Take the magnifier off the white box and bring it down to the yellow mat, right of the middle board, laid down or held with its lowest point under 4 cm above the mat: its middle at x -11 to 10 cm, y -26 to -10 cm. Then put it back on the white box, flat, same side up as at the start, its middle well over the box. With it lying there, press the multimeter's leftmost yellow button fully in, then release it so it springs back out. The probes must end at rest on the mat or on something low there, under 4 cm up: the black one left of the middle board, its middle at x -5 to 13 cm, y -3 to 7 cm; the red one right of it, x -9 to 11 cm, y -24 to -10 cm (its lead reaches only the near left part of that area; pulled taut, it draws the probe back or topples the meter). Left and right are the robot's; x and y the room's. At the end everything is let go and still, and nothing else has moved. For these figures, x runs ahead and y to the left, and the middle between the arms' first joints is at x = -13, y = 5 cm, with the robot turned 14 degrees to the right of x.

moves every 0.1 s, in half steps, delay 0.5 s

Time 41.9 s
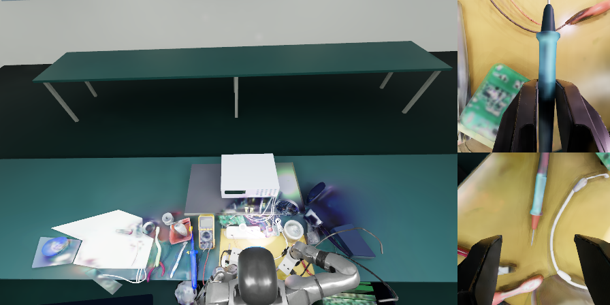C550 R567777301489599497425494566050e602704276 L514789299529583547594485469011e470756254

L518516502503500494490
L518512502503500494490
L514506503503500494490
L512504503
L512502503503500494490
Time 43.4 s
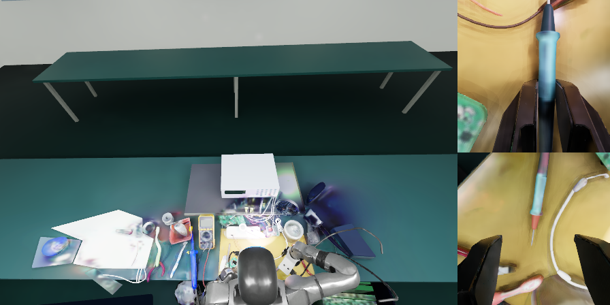C550 R567777301489599497425494566050e602704276 L522800299531584545592486464011e473758256

L504496500
L502496502
L502496502
hold
hold
hold
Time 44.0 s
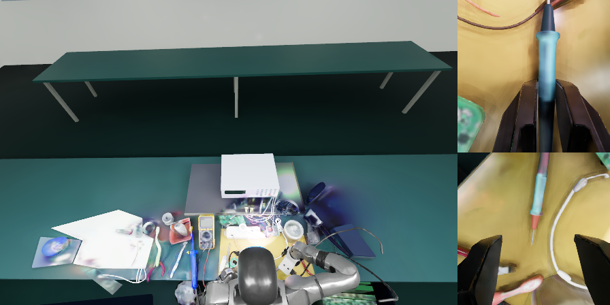C550 R567777301489599497425494566050e602704276 L522800299532583545592485463011e473758256

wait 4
L500500500500500500516
L500502500500500500516
L500502500500500500513
hold
hold
hold
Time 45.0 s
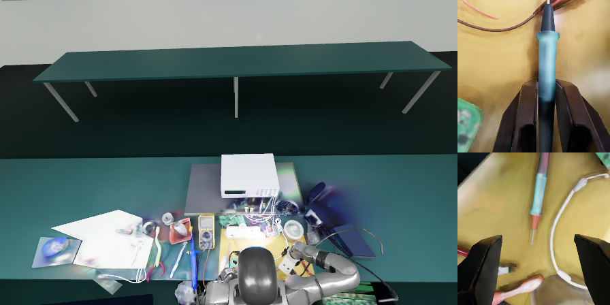C550 R567777301489599497425494566050e602704276 L522799299532583546592485463012e473758256

hold
L493484491
L486466484
L473434489500500500516
L464416496498502500516
L466418500498502500518
L472430501500504500510
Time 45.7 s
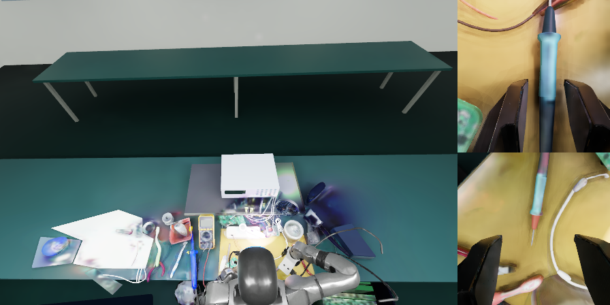C550 R567777301489599497425494566050e602704276 L522799299532583546592485463026e473758256

L486458499500504498505
L496480496
L498496496
hold
hold
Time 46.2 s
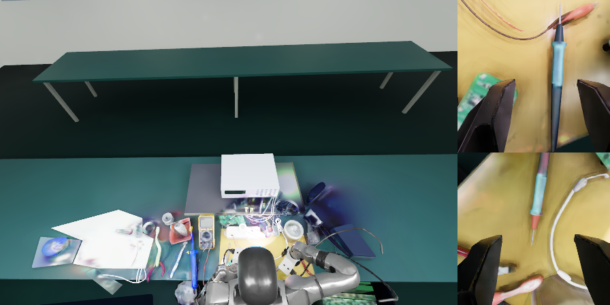C550 R567777301489599497425494566050e602704276 L516786299531583546592485465047e471757256

hold
hold
hold
hold
hold
